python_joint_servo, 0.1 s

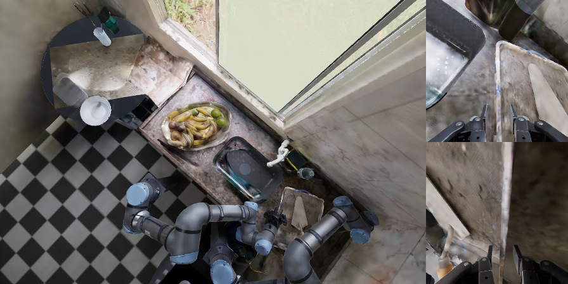R joints -108 -142 -54 -114 86 -48, 539 -643 53, -63 13 -76, 36 -83 -44, 35. L joints -147 -140 -78 -20 121 -80, 461 -388 56, 68 -9 -73, 35 -83 43, 35. Camera 381 89 1382, 10 9 -99, 66 -75 0
right.servo_j([-1.881, -2.480, -0.950, -1.987, 1.501, -0.830])
right.gripper.move(0.035)
left.servo_j([-2.563, -2.445, -1.366, -0.356, 2.117, -1.399])
left.gripper.move(0.035)

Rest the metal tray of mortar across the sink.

right.servo_j([-1.881, -2.463, -1.005, -1.948, 1.497, -0.836])
right.gripper.move(0.022)
left.servo_j([-2.551, -2.472, -1.344, -0.346, 2.115, -1.393])
left.gripper.move(0.022)
